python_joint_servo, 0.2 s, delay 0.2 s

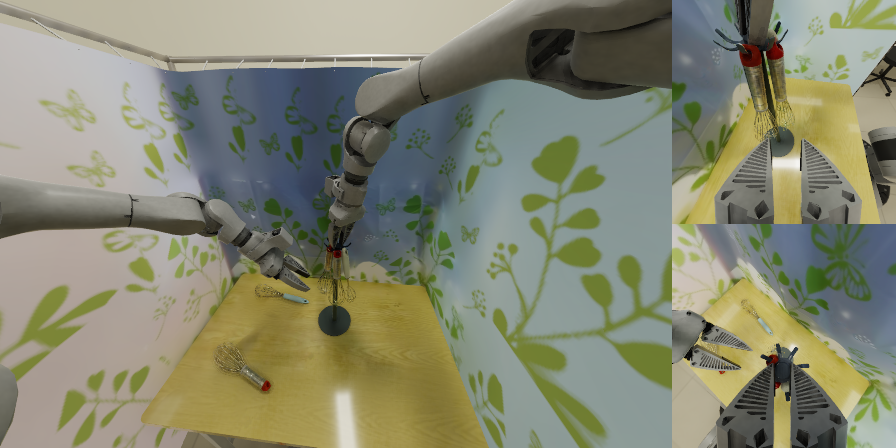R joints 84 -9 -135 -81 156 -55 -13, 555 16 412, 22 16 -96, 59 -81 0, 26. L joints -66 65 138 -105 -57 9 -42, 503 124 288, 9 -62 -78, -99 -11 -3, 50. Base. Camera 48 23 775, 87 0 -50, 0 -100 0
right.servo_j([1.469, -0.157, -2.358, -1.412, 2.717, -0.953, -0.232])
right.gripper.move(0.026)
left.servo_j([-1.151, 1.137, 2.416, -1.837, -0.992, 0.161, -0.741])
left.gripper.move(0.050)
base.move(0.000, 0.000, 0.000)

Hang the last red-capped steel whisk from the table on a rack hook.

right.gripper.move(0.020)
left.servo_j([-1.041, 0.803, 2.607, -1.974, -0.673, 0.463, -0.643])
left.gripper.move(0.052)
